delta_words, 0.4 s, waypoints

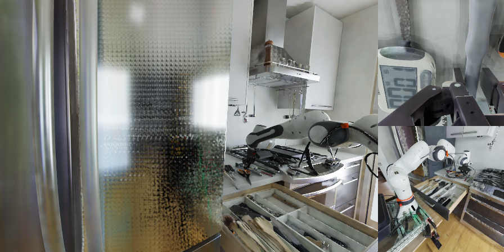R 451 408 1118, -14 96 26, -87 0 -49, 24. Camera 429, 0 9 100, 100 -3 0

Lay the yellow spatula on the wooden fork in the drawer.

R up 33 near 8 tipaway 0 open 1
